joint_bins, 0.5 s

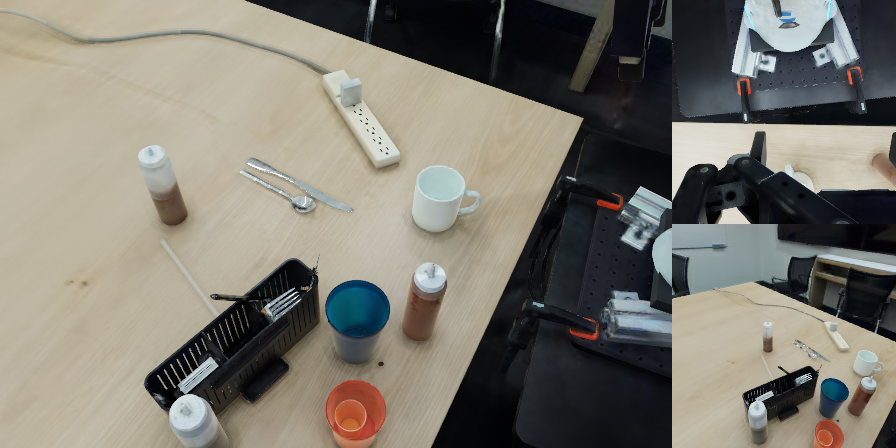R joints -1 -49 7 -152 3 86 8, 211 25 425, -31 -5 -95, 10 99 -8, 88. Camera 302 597 782, 24 -55 -80, -92 -40 0

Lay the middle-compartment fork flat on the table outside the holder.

134 148 126 140 135 134 155 255
